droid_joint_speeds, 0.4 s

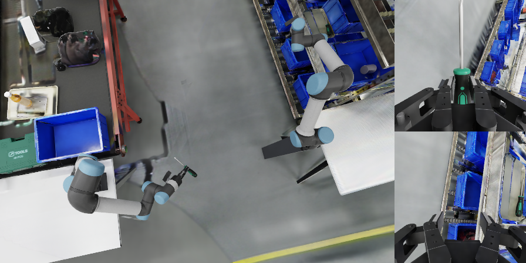R joints -185 -54 75 -136 -112 -24, 805 -877 332, 36 -41 -84, 15 -86 49, 56. L joints 62 -57 104 -161 -45 -149, -44 122 246, 49 -59 -64, 42 -49 77, 23. Camera -89 52 1650, 21 -4 -98, -19 -98 0

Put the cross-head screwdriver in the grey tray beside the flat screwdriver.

[0.19, 0.02, 0.01, -0.09, 0.14, 0.19, 0.34, 0.00, 0.00, 0.00, 0.00, 0.00, 0.00, 1.00]
